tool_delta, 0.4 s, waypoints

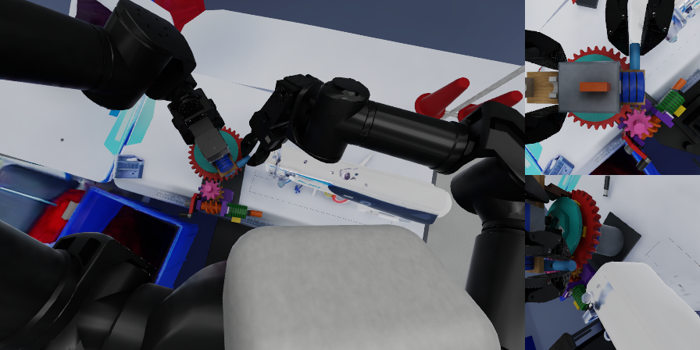R -39 648 178, -41 87 -26, 53 -1 -85, 16. L -146 632 238, 0 100 -1, -86 0 -52, 48. Camera 863, 0 98 20, 100 0 0

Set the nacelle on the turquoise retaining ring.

R497500502500500500484 L500500500500500500486
